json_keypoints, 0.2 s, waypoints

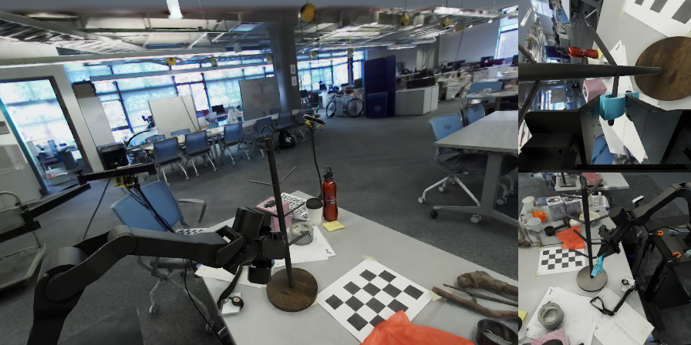R 579 112 201, 73 45 -51, -39 -34 -86, 32. Camera 290 -405 631, 47 82 -32, 83 -53 -16
{"arm": {"points": [491.1, 57.6, 262.8, 588.9, 120.7, 223.6, 568.7, 103.0, 179.2]}}

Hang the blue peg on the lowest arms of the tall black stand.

{"arm": {"points": [492.4, 57.7, 261.1, 583.8, 115.4, 208.2, 576.1, 108.5, 191.0]}}
